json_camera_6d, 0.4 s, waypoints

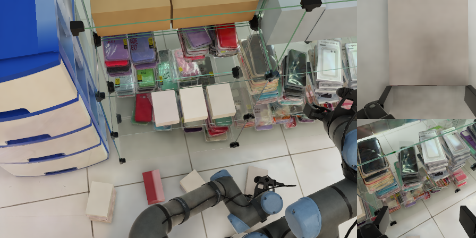R 410 -24 963, 17 -30 94, 95 29 -8, 88. L 323 346 1505, 1 19 98, 98 21 -5, 88. Camera 1527, 4 -39 -92
{"right": {"position": [0.410, -0.024, 0.963], "rotation": [0.245, -0.911, -0.332, 0.954, 0.287, -0.084], "gripper": 0.088}, "left": {"position": [0.323, 0.346, 1.505], "rotation": [0.213, -0.959, 0.185, 0.977, 0.208, -0.048], "gripper": 0.088}}

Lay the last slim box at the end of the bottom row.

{"right": {"position": [0.410, -0.024, 0.963], "rotation": [0.246, -0.911, -0.331, 0.954, 0.288, -0.085], "gripper": 0.088}, "left": {"position": [0.331, 0.308, 1.523], "rotation": [0.207, -0.978, 0.011, 0.977, 0.206, -0.047], "gripper": 0.088}}
